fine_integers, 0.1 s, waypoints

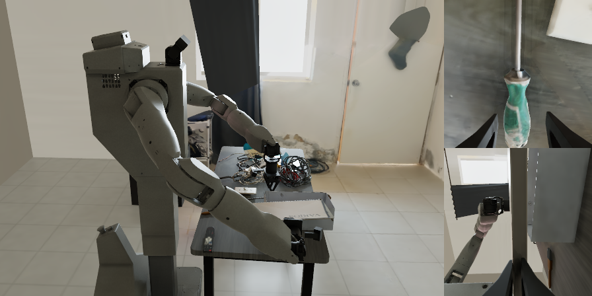R 560 -356 164, 14 99 -4, 0 -4 -100, 8. L 544 130 64, 1 0 -100, -8 100 0, 45. Base. Camera 292 -1654 931, 0 94 -34, 100 0 0
55957,-35598,16392,-16104,1099,-1184,797,54350,12986,6425,-1294,31250,-64,4473,0,0,0

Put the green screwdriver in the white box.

55968,-35570,16388,-16244,995,-1227,0,54599,12893,6168,-1121,31274,-225,4440,-3,2,-8
